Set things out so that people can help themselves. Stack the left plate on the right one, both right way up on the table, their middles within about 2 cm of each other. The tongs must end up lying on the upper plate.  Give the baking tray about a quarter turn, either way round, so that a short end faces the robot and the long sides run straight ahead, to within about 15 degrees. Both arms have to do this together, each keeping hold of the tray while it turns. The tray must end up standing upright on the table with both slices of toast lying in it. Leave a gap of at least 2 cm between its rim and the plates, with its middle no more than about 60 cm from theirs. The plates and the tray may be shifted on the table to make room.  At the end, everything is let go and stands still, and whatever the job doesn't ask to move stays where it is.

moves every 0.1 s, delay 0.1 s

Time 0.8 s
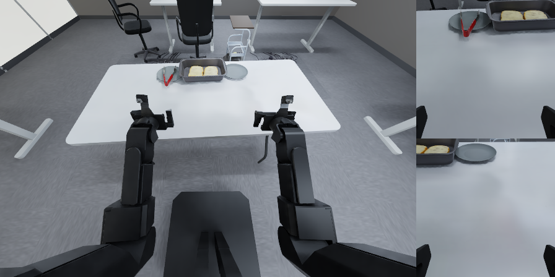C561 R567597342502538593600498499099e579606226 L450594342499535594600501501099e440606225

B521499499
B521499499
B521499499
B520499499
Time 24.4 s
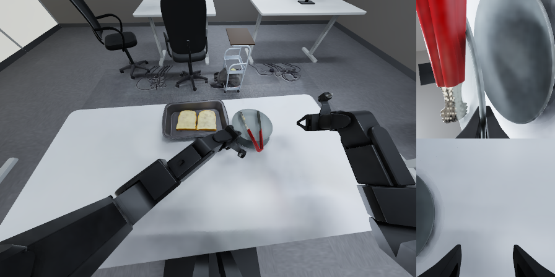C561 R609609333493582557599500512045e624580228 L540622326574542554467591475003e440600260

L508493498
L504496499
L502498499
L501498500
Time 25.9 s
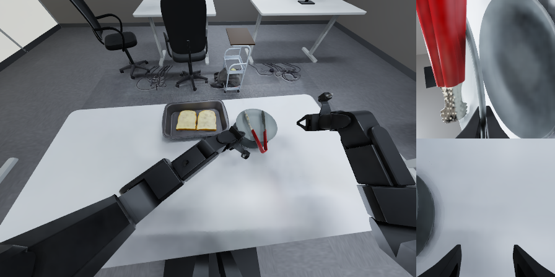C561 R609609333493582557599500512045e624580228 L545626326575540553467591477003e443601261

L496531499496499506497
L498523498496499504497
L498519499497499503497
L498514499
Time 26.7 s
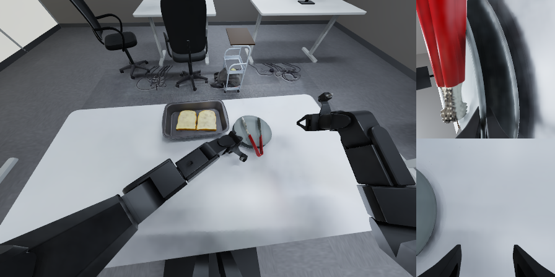C561 R609609333493582557599500512045e624580228 L545634326573545552463589474003e445601261

L498505499
L498505499
L498505499
L498505499
L499504499
L499503499
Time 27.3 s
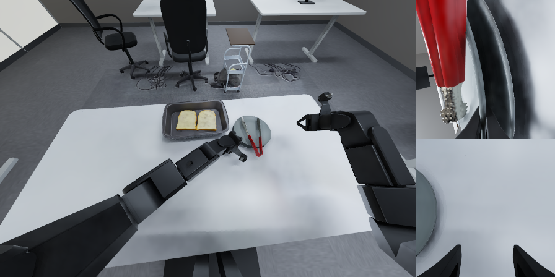C561 R609609333493582557599500512045e624580228 L544635326572546552463589473003e445601261

L499502499
L499502499
hold
L500501500500500500514
L500500500500500500513
L500500499500500500511
hold
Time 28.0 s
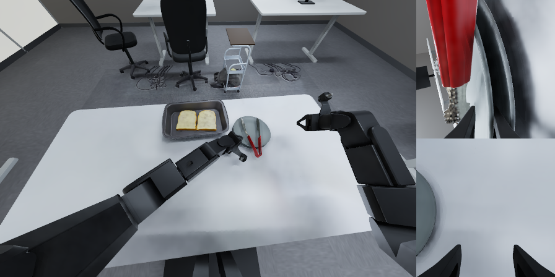C561 R609609333493582557599500512045e624580228 L544634326572546552463589474015e445601261

hold
hold
L499501499496500505500
L499501499493500510500
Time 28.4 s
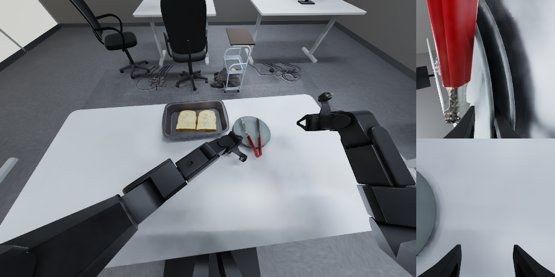C561 R609609333493582557599500512045e624580228 L544636325570549551460587471015e446600262

L499494499493501510500
L496493499494501509500
L490491495497500505500
L488490493
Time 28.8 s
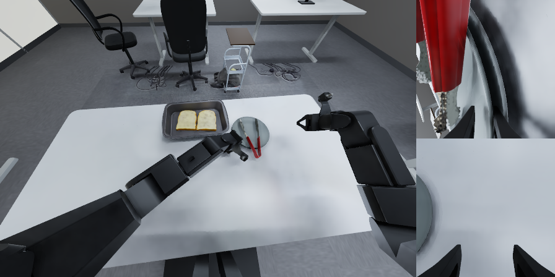C561 R609609333493582557599500512045e624580228 L543634323564562546450579464015e445599264

L481484489
L472484485499500502500
L469472487500504501505
L471458493502508498505
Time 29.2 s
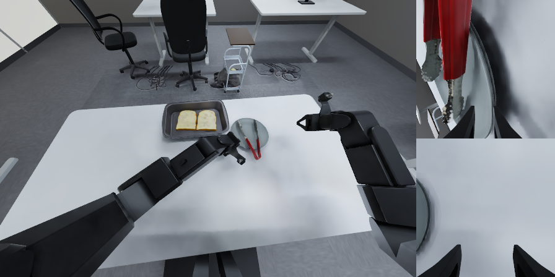C561 R609609333493582557599500512045e624580228 L536630316565564542447577463017e438598264

R492499502 L461454502502510500509
R484499504 L454454510501510502507
R468497507500499502500 L448464525499509506508
R454493510501498503500 L446477534496508509505
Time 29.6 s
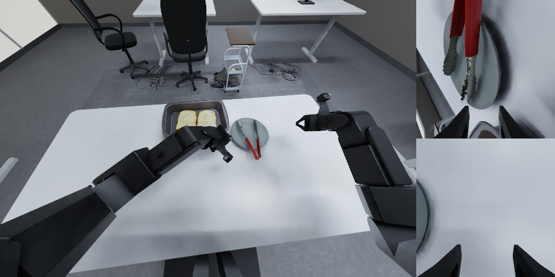C561 R603610333494583555599501510045e621583231 L520613317570567526440574471028e422586272

R446491513502498503505 L443487541495506512508
R443491513502498504505 L440495541494505514506
R441490513502497504500 L440499538492505514507
R442490512502497503500e479511526 L440497539492505514505
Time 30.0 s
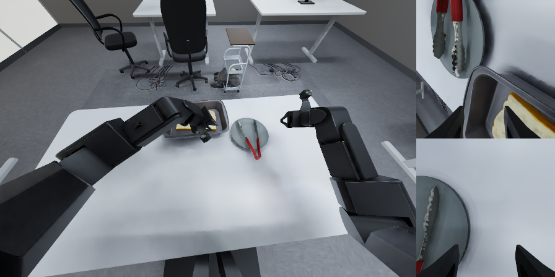C561 R586609337490583555599505510049e613589238 L502610328562577512427563472036e411569284

R442491512502498503500e479509527 L439498539493505514507
R444493512502498502500 L437500538493505514505
R441497512502497504505 L434505535492505514507
R441501511501497505505 L432507533493504514506
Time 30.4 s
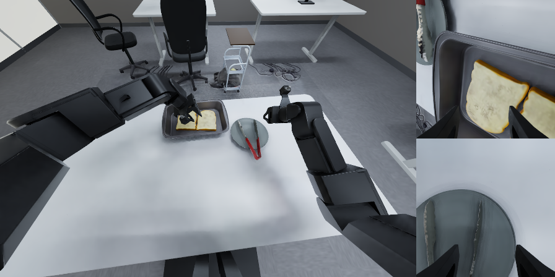C561 R566608341487582556599508511051e603594247 L483608340550586494415548477044e407549293

R445504510500499504505 L431507532493503514508
R447506511500500503500e470507524 L431507531492503513505
R445507511500499503500e470505524 L432506532493503513507
R447506511500498502500 L433505532493504513505
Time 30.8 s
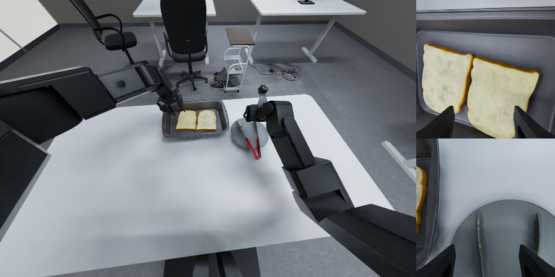C561 R543611345483581556599513512055e589598255 L456611350532592477406529485054e409537299

R453505510500499503500 L447503527493503511506
R458505508 L455502524495501510500e525484517
R473504506500499501500 L466501518497501507500e521486514
R479502505 L470499514498500507500
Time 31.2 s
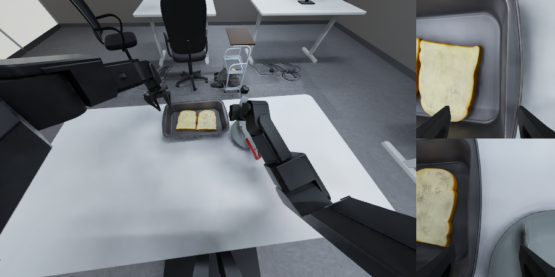C561 R530614347480581555598515513055e581599259 L441613357520593468402518489058e415533303

R490499504 L483498509499499503500
R494497503 L492498505
R497496503 L497497502
R497496502 L499497502
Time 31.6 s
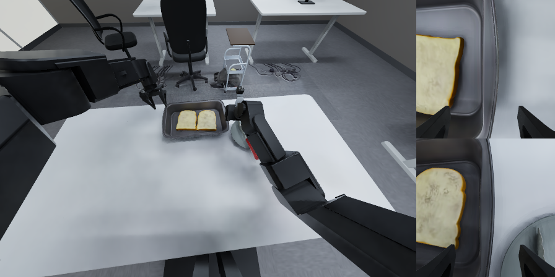C561 R528614347480581555598516513055e578600260 L439613358519593468402516488058e418532305

R497496502 L499497502
R497497501 L499497501
R497498501 L499497502
L499497501
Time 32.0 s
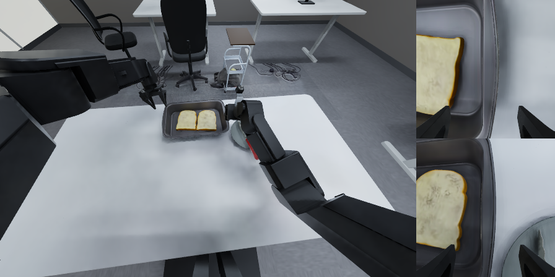C561 R528614348480581555598516513055e578600261 L439613359519593468402516488058e418532305

L499498501
hold
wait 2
R499508500 L500509500
R497517499 L501517500
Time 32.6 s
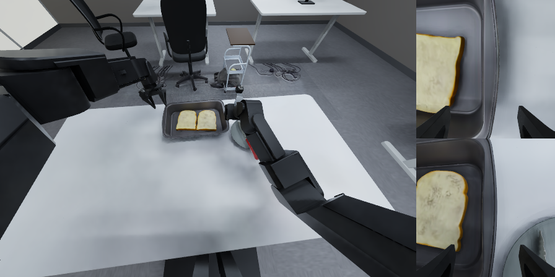C561 R527613349480580557598516513055e578600261 L439612359519593468402516488058e419533305

R494532497 L504532499
R492541497 L506544495
R493545493495500500500 L505542494
R495542493495500500500 L503534495e525518504
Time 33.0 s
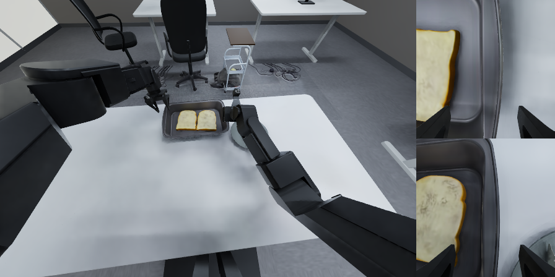C561 R525623351481579558598515512055e576601260 L441625359519593468402517489058e426538307

R496528495497500501500 L500521498e519510503
R498521495497500501500 L496515498
R499513494 L498510498
R500509494 L500509496
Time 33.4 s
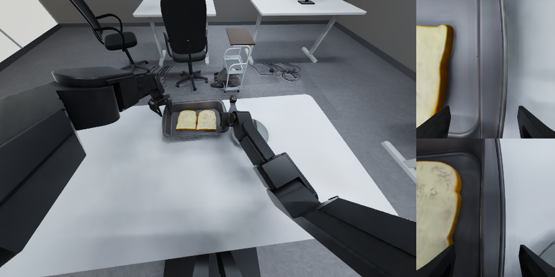C561 R524630351481580557598515512055e574601259 L441630360519593469402516488058e431542308

R499506494 L501506496
R499506494 L502505496
R499506494 L502505497
R499506494 L502504497
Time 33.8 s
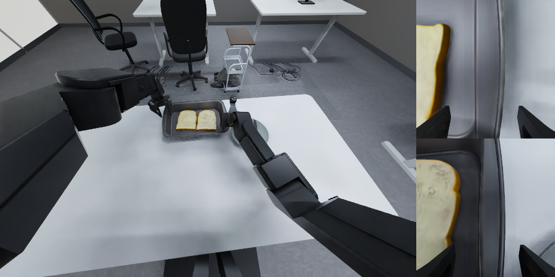C561 R524631351480580557598515512055e574601258 L441631359519593469402516488058e432543308

R500505495 L502504497
R500502498 L501502498
hold
hold
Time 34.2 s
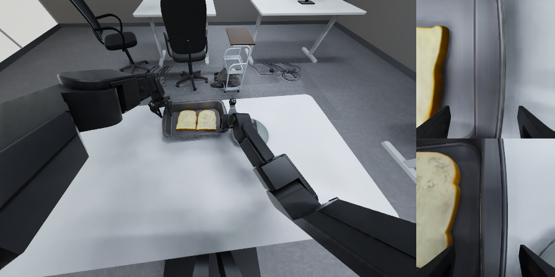C561 R524631350480580556598516512055e574602258 L441631359519593468402516488058e432543308

hold
R500500500500500500460 L500500499500500500460
R500499500500500500460 L500500499500500500460
R500500500499500500460 L500499500500500500460
R500499500500500500479 L499499500500500500476
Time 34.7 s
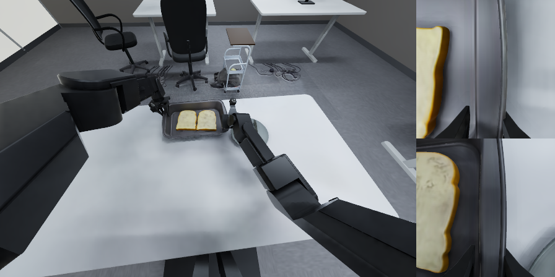C561 R525632350480580556598516511016e574602258 L441632359518593468402515488018e432543308

R498498500500499499484 L501498500500500500483
R498498500500499499484 L501498501500500500483
R498493500500498500484 L501493498500499500483
R497488500 L500487496501498500490
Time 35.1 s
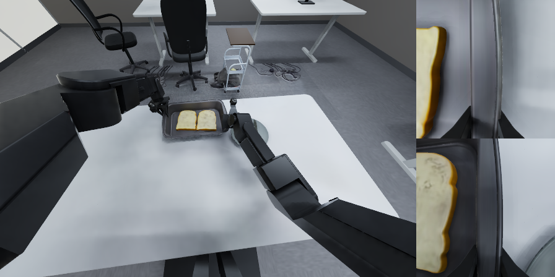C561 R525632350480581555598516511016e575601258 L441632358518593468402515487018e429542307

R497484502501493500490 L500484485501495499490
R497482504502490500490 L499480480501492499490e457473489
R496481508503485499490 L501481469502489498490e450473482
R494484510503482500490 L500483461502487500490
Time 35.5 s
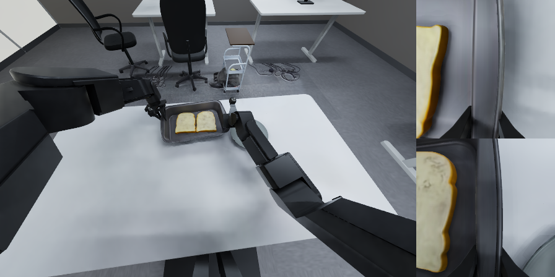C561 R523629349473582551596517524016e578599260 L439629348521593470405513473019e414538301

R494489510502479499490 L506488448502483498490
R494493510502478499490 L512491442501481498490
R494495509502477499490 L518492441501481497490
R493495509502477499490 L521492443502481497490
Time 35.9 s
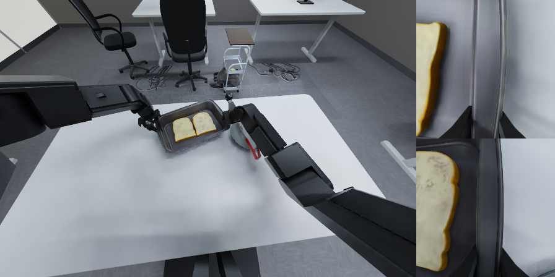C561 R520628352456581538581517556016e585592269 L441628321529593480420512441019e393538284

R491493509502477499490 L526491444502480497490
R489492508502477499490 L528490447503480497490
R487493507502477500490 L532490451503480497490
R485494505501477500490 L534491453503480497490
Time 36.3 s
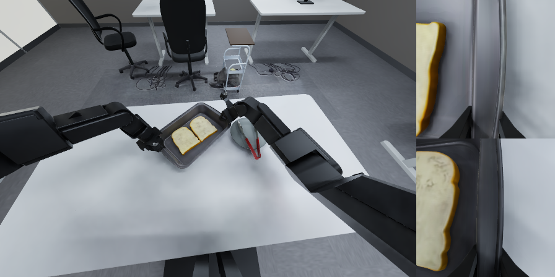C561 R516627353447581524561516578016e588585278 L450628300533594489441512421020e384548269

R484495503501478500490 L537492456503479497490
R481494501501477500490 L538491457503478497490
R476495497501477500490 L538491459502479498490
R474496495500477501490 L539491460502479498490e505531469
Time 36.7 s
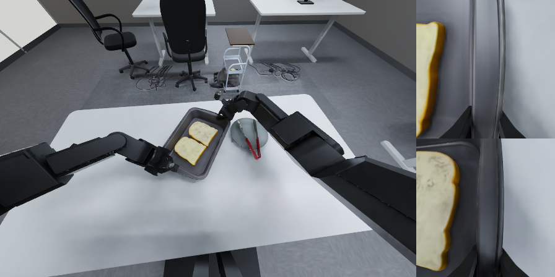C561 R511626352442581506532516594016e584577289 L465628281535594501468513406019e382560253

R476497493500479500490 L539493465502480498490e512537470
R479498492500481499490 L542493470502481496490
R482498494501485500490 L534494480502485497490
R483497495501488500490 L529494485502487497490
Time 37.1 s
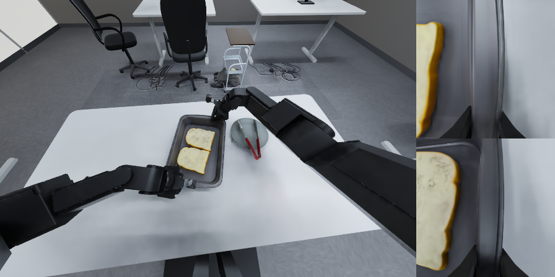C561 R503626347442581489504516599016e577570297 L478628266532594511494513401019e386572243

R488501496500492500490 L522497492502491497490
R491503497500494500490 L517499495501494497490
R494503500 L510500501501497497490
R495502502 L507501504502498498490
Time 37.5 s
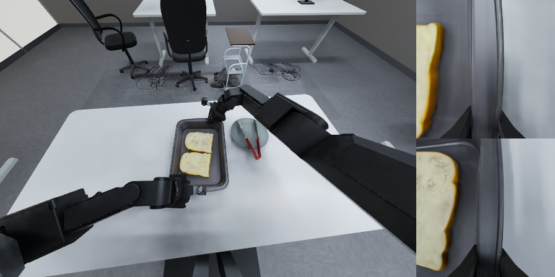C561 R500629345444581484496517598016e572567300 L483629262532594513503513401019e391579239

R496502503 L504502506
R497502503 L504503506
R497501503 L504502506
R497500503 L504501506
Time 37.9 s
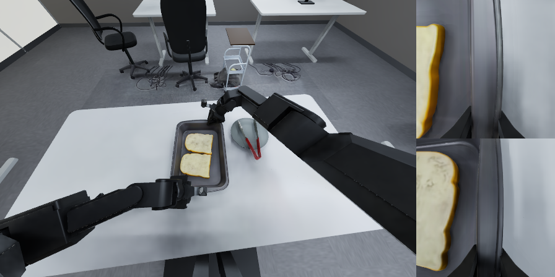C561 R500631345443581484496517598016e570567301 L483631262532594514503514401018e391580238

R497501503 L504501506
R497501502 L504502506
R498501501 L503502505
R498500501 L503501504
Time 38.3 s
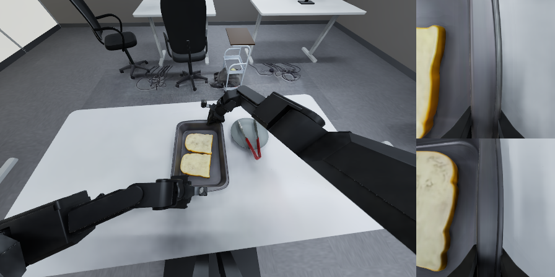C561 R500632346443581484495516599016e570566302 L484631263532593515503515401018e391580238

R498499501 L503501505
R498499501 L503501505
R498499501 L503501505
R498499502 L503501504
R498499501 L502501504
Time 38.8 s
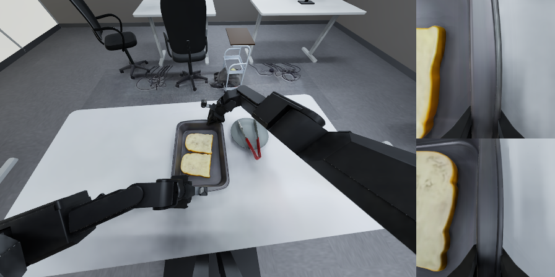C561 R500632346443581484495516599016e569566302 L484631263533593515503515401018e392580238

R498499500 L501501504
L500501503
R498498500 L500501503
R498499500 L500501503
R498498500 L500501503
L500501503
L500501503
R498499500 L500501502
R498499500 L500501503
R499499500 L499501502
L499501502
R499499500500500500540 L499501502500500500539
R499499500500500500540 L499501502500500500539
R500499500500500500534 L498501502500500501533
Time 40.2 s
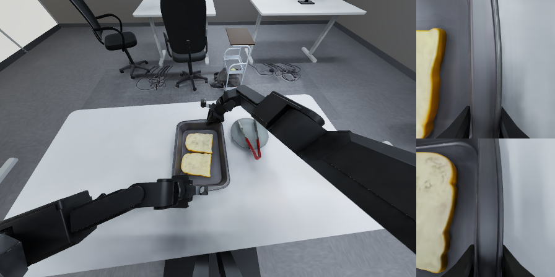C561 R497631346443581484494515599043e569566302 L485632263534593515504515401044e392580238

R507502502500501499513 L498499502500500501512
R509502503 L498499501
R508502502
R507502502
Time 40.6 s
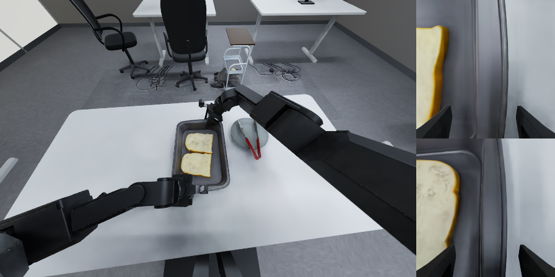C561 R497631346443580484494515599055e568566302 L485632264533593516504515401055e392580238

R507502502
R504497502 L499495499
R502493502 L500492498
R500479504 L500479498
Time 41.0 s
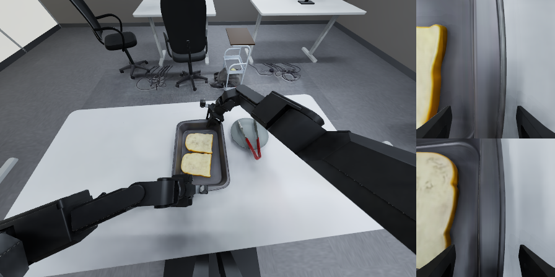C561 R499631346445582484495516599055e569566302 L484631264532593515504514401055e392580238

R498467506 L501466495
R497460507 L502458496502501498500
R497460507 L500457495
R497465508502500502500 L500466496
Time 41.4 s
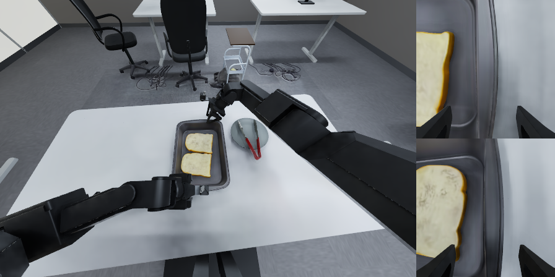C561 R499619347445581482495518598055e572565302 L485619262532594514504513401055e391580240

R498472508 L500474497
R499484504 L499486497
R499492502 L499493500
R499496502 L498498500
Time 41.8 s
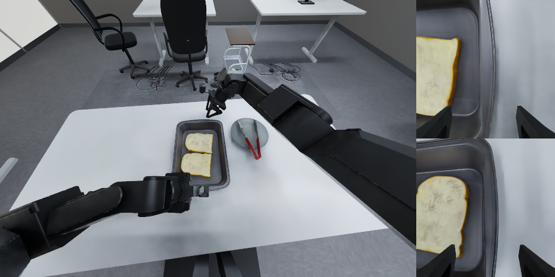C561 R499613348444581484495517598055e573564302 L485612261534593515504515401055e391579241

R499496502 L498498500
R500497502 L498498500
R499496502 L498498500
R500497502 L498498500
R499497501
R499498501
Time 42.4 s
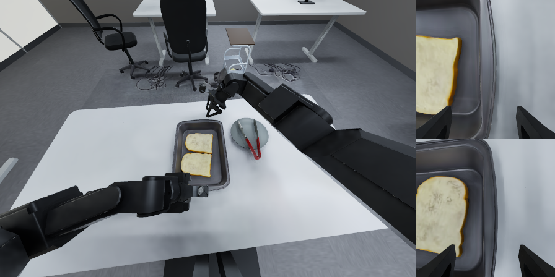C561 R499612349444581484495516599055e573564302 L485612261534593515504515401055e391579241

hold
hold
hold
hold
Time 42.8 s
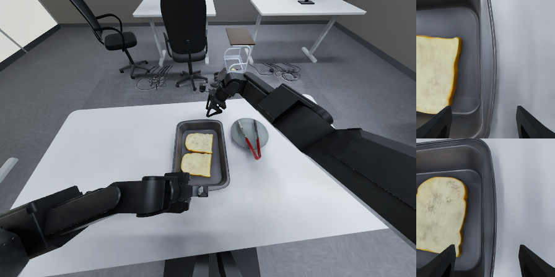C561 R499612349444581484495516599055e573564302 L485612261534593515504515401055e391578241

hold
hold
hold
hold
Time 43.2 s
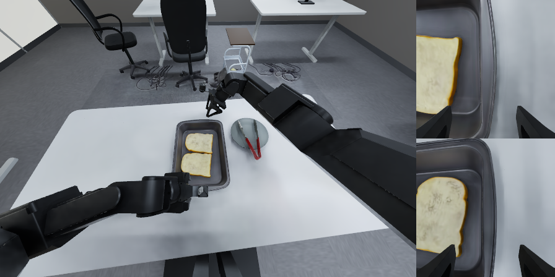C561 R499612349444581484495516599055e573564302 L485612261534593515504515401055e391578241

hold
hold
hold
hold
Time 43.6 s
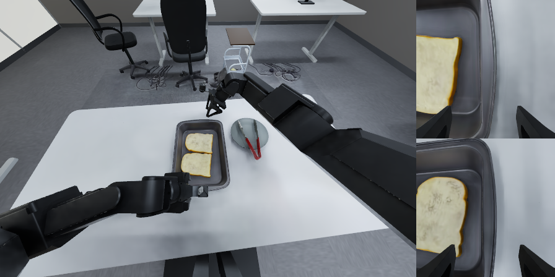C561 R499612349444581484495516599055e573564302 L485612261533593515504515401055e391578241

done
